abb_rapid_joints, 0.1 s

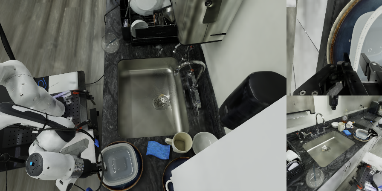R joints 25 -25 -91 -150 -11 164 26, 285 -409 67, 42 -6 -90, 90 8 42, 23. Camera 464 -521 974, 8 44 -89, 98 -20 -1
MoveAbsJ [24.7,-25.3,-90.7,-150.5,-10.6,164.1,25.5], vmax, fine, tool0;
g_MoveTo 23.4;

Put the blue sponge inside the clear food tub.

MoveAbsJ [12.3,-26.1,-77.2,-149.9,-11.7,156.8,25.7], vmax, fine, tool0;
g_MoveTo 63.9;
